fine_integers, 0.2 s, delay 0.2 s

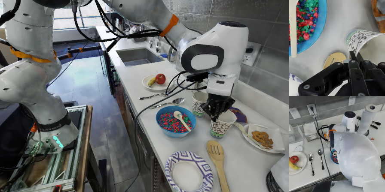R 648 -193 108, 12 0 -99, 99 0 12, 5. Camera 292 -538 506, 17 81 -56, 97 -22 -3
64842,-19334,10773,21561,21550,1309,536

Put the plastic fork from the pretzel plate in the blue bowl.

64979,-19476,12257,21575,21544,1321,2205
